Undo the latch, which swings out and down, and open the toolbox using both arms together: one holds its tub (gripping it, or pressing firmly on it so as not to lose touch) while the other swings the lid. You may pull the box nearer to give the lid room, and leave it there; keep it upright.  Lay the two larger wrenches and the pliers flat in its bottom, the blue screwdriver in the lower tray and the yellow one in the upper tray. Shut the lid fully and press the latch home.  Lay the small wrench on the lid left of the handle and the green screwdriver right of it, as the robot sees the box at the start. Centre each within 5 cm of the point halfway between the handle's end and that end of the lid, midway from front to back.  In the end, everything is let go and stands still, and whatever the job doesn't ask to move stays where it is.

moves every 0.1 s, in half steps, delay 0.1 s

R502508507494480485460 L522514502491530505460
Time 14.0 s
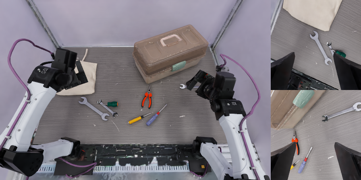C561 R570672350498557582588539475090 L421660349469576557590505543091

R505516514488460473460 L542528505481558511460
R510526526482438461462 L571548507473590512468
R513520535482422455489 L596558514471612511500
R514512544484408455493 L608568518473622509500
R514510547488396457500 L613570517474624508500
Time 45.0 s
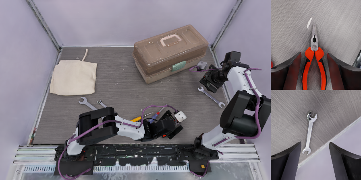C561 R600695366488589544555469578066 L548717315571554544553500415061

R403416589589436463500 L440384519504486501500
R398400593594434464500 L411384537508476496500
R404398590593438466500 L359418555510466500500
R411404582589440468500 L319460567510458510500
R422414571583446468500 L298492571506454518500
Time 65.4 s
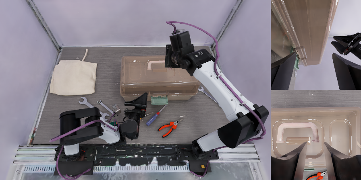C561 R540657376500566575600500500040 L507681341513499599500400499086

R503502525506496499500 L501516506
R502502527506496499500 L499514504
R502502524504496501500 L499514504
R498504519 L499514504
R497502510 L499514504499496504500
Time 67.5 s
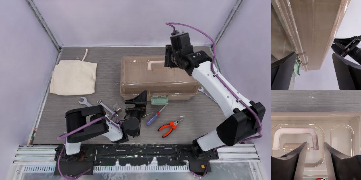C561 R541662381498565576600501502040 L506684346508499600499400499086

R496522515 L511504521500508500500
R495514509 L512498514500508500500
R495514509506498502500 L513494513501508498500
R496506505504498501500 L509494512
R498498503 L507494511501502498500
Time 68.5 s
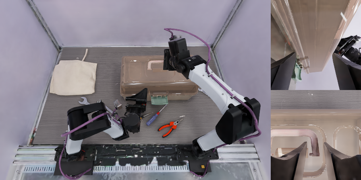C561 R541669382499565576600500502040 L506685349510499600500400499086

R499492502 L502496507
R498492499 L502498504
R500492497
R500492497
R500492497
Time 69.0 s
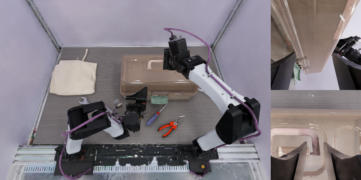C561 R540669383498564577600500502040 L507684351509499600500400499086

R501494498
hold
hold
hold
R500502500498500499460
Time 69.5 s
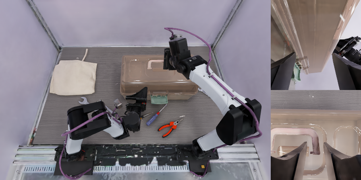C561 R540668382498564577600501503040 L507684351509499600500400499086

R500502500498500499460
R500502500498500499473
R498502499497500500484
R497502500497500500484
R497502500497500500484
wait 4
R500492497
R501484496496500499490 L500500500
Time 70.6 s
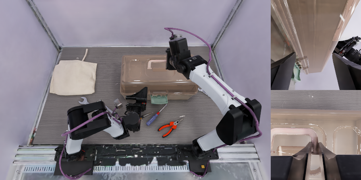C561 R541668383498564577600500503017 L507684351510499600500400499086

R502474501 L500500503
R502462507 L499500504
R502452517 L501500506
R499442527 L499500507
R499434537510500503490 L498500509
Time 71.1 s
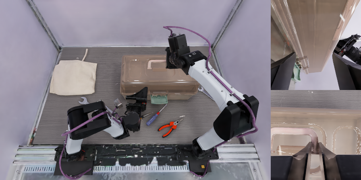C561 R541668383499569572600499503017 L507684351510499599500400499086

R499426547515502504490 L498500509
R497426546521502506490 L497500508
R498424544526502505490 L496502505
R498428539529502505490 L498502503
R499428537531502506490 L498502503
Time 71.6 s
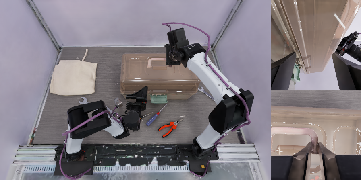C561 R541667385499574567600498504017 L507684352510499599499400499086

R499428537531502506490
R499428537531502506490
R499428537531502506490
R499428537531502506490
R499428537529502505490
R497432536528502506490
R497438530525502507490
R496452522521502506490
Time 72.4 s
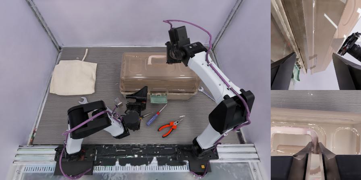C561 R541663387499570571600498503017 L507684352510499599499400499086

R492464514516502505490
R493470509512502504490
R495472506511502506490
R498476506509502505490
R498480503508502503490
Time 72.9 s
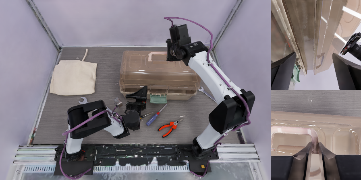C561 R541661389499567574600498503017 L507684352510499600499400499086

R497482500506500505490
R498484499505500504490
R497486498
R497490498
R496494499
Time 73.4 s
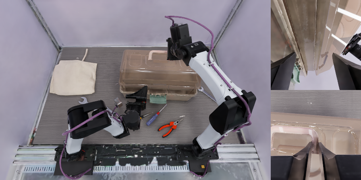C561 R542659390500565576600499502017 L507684352510499600499400499086

R496496499
R494498501
R494500501
R494500501 L503490490499510502500
R494500501 L506482482498520503500
R494500501 L499470484496516505500
R494500501 L490456490498508503500
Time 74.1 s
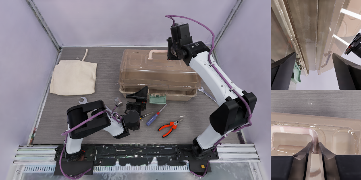C561 R542659390500565576600499501017 L507685352512500599502400500086

R496502502 L494454505498504499500
L499466517500506497500
L504474528500506497500
L508468532501508496500
R499504502 L510454523501506496500
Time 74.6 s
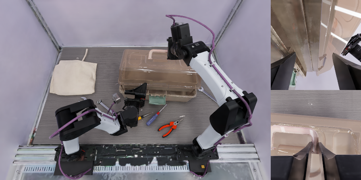C561 R541658390499565576600500501017 L506680355513501599504400501086

R499504502 L507446513501506496500
R500504500 L507434508501506496500
R500504500 L505428506502506494500
R500504500 L504438505503504492500
R500504500 L502450501504504488500
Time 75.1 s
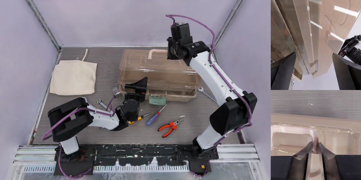C561 R541658390499565576600500501017 L506673359514502599504400501086

R500504500 L502466497505504491500
R500504500 L501472496503504492500
R500504500 L501470496503504492500
R500504500 L501470496503504492500
L501470496505504491500
R500504500 L501470496505504491500
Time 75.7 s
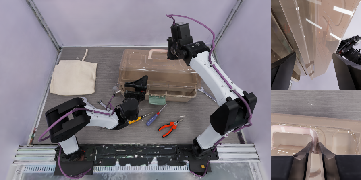C561 R541658390499565576600500501017 L506671359514501599504400501086

L501472496505504491500
L500478497503502492500
L501486498
L500494500
hold
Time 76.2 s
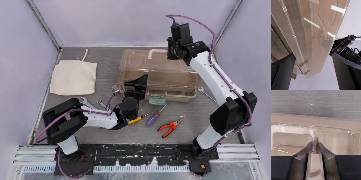C561 R541658390499565576600500501017 L506668359515500599501400499086

hold
hold
hold
hold
hold
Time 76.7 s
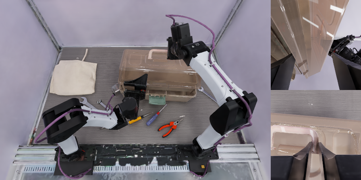C561 R541658390499564576600500502017 L506667359515499599499400499086

L500504500
R500504500 L500504500
R500504500 L500504500
R500506500500500500521
R500506500500500500521 L500504500
R500506500500500500519
R506540482482502494500
R514572453463502486500
R517576432455504483500
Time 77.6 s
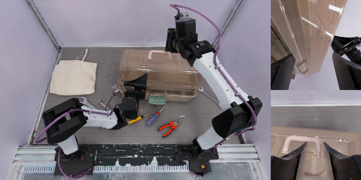C561 R539645394494550586600506503036 L506667359515499599499400499086

R518560415455506486500
R522546403461508488500
R531520385466510501500
R538498373472514514500
R546494363471514528500
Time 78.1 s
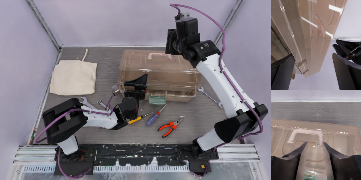C561 R538639384492551585600508504036 L506667359515499599499400499086

R544504359465510539500
R540544367455506548500
R537582374443504554500
R521638379428500563500
R502678383415494573500
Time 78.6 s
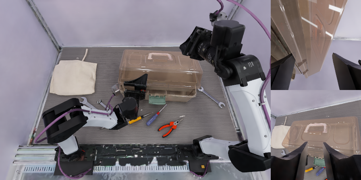C561 R546619363480539590592539504036 L506667359515499599499400499086

R492706390410496580500
R487710396408500586500
R481706407412508586500
R481692417420516587500
R486686433425530584500
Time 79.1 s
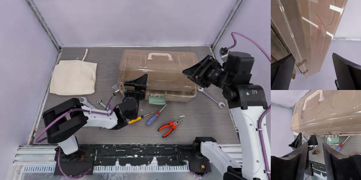C561 R549642346461549578566574487036 L506668359515499599500400499086

R493682447430540580500
R503676467436550569500
R514670483442558561500
R521656499451560550500
R528650509454562543500
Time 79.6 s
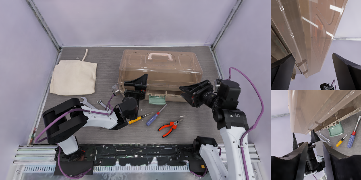C561 R549664339459547578528588462036 L506668359515499599500400499086

R528638519460558535500
R527630524464554530500
R519626528466542524500
R516622528468534518500
R508620506461520511500
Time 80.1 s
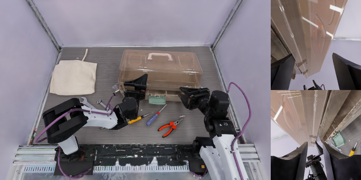C561 R552673345472540587502591459036 L506668359515499599500400499086

R502626484454510507500
R502622471452506503500
R505620468453506502500
R505620468453504502500
R507620468453506502500
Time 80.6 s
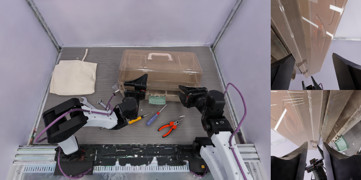C561 R551675348473539588497591459036 L506668359515499599500400499086

R507620468453506502500
R507620468453506502500
R506608469456504501500
R505584474463504502500
R504556478473502499500
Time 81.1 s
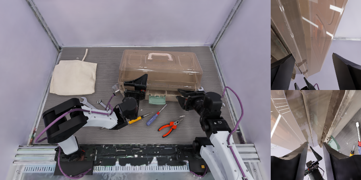C561 R551684346474547584496587450036 L506668359515499599500400499086

R504534482483502499500
R503520487488500499500
R502512491493500499500
R501506496
hold
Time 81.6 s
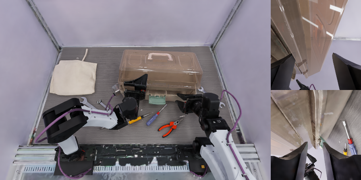C561 R552690343474556579496581441036 L506668359515499599500400499086

R499496502
R499494502
R499494502
R499494502
R499496502
R499496502
R499496502
R500496503
R500496503
R500496503
R500494503
R500494503
R500496503
R501496516507502501500
R499498530510504500500
R497504536512504501500
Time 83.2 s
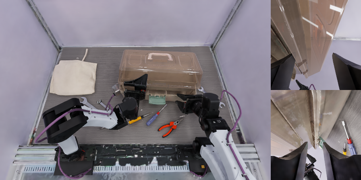C561 R552689344474555579496581442036 L506668359515499599500400499086

R497518536507506501500
R495524529504504501500
R492522527
R493516525503504502500
R492516524
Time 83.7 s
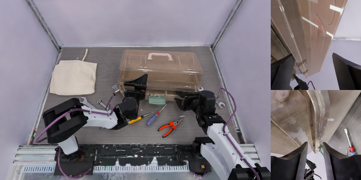C561 R551694349476555580496581442036 L506668359515499599500400499086

R495512514500502503500
R496516502498502503500
R498512496498502503464
R496510495498502503464
R498510496498502503476
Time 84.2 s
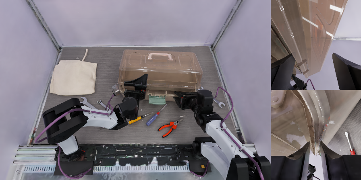C561 R551696351476556579496581441020 L506668359515499599500400499086

R497500500500502503487
R497500500500502503487
R497500500500502503487
hold
hold
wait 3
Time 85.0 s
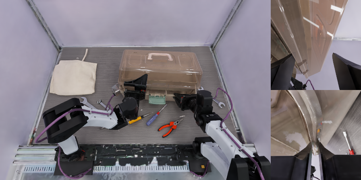C561 R551697351476557579496581441014 L506668359515499599500400499086

hold
L500486500498506503492
L497474500495512506492
L495456509495510506481
L492432519499508502486
L494414531502502494476
L498396542506500489485
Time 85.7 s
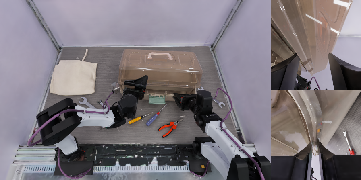C561 R550697351476556579495581441014 L506669359520505598508400504065

L500388556507498485483
L501386564508500483492
R500504497 L501384574509500482479
R499508494 L499374586512498479483
R499512492494496498490 L498372597516496477483
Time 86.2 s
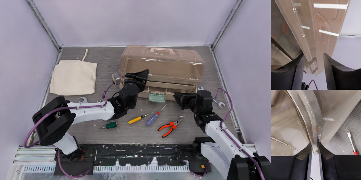C561 R551695352477554581492582444014 L508662368522509597512401507038

R499516489492496497490 L497382602514496478493
R499516489492496497490 L499414596509498485487
R499516489492496497490 L500434594507498491490
R499514489492496497490 L503446594506498492485
R499514489492496497490 L502454595505498494491
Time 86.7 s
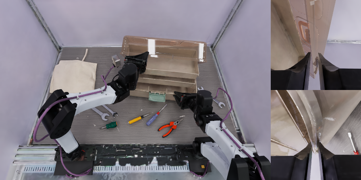C561 R551695352477553581492582444014 L508648386521502598503400502017

R497514490494496498490 L504460592504500495494
R497512490495496496490 L503468594
R499510492495496496490 L503476591
R499508494 L504484589
R501506496 L499490563
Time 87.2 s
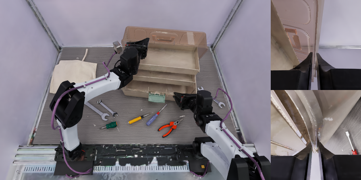C561 R550696351476556580492581442015 L509642403519498598499400498009

L497490536500500500500
L497494513
L498494506
L498494506
L498494506
L498494506
L498494506
L498494506
L498496506
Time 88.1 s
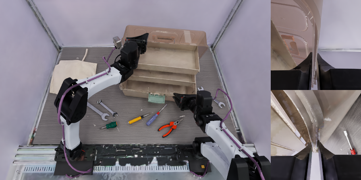C561 R550697351476556579493580441015 L509641409519498598499400499009

L499496504
L499494504
L499496502
L499496502
L498496499
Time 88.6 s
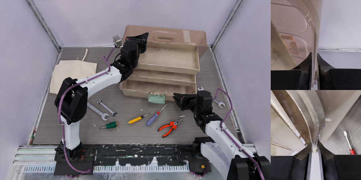C561 R550697351476556579494580441015 L509641409519499598500400499009

hold
L498496499
L498496499
L498496499
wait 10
L500498500500500500532
L500496500500500500532
L500502500499500502524
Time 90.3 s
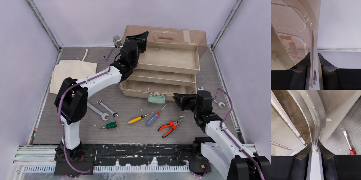C561 R550697351476556579495581441015 L509640409519498598499400498027

L501508498
L501510498
L501510498
L501510498
L503510500
L504510498
L496504472499500502500
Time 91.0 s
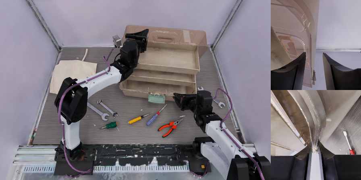C561 R550697351476556579495581441015 L509640409519498598499400498040

L491498447501498498500
R502498501 L482496422
R503500502 L482482405504496495500
R498498499502496501490 L488484405498498506506
R494498498502492501490 L490498411488498519506
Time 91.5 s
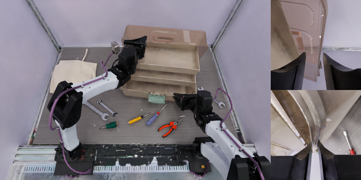C561 R550697351476556579495580441015 L506643400518502598502400502041

R494498498502490501490 L485522428478500538505
R492498497502488501490 L482548438466502560500
R491498495503486500490 L474560442465508577500
R492498494503486500490 L468550440468514587500
R491498493503484500490 L462520435484530599500
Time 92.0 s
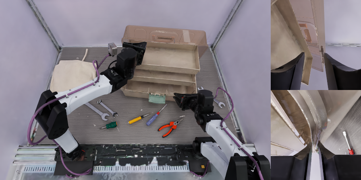C561 R551697351474557578496580440015 L504643388518517597523404513046

R491500493502482501490 L460494431499544608500
R486498492502482501490 L456482446516550613500
R483498492503480502490 L451482465529548616500
R486498492503486502490 L435506485525536621500
R491498495502490501490 L419532500520522627500
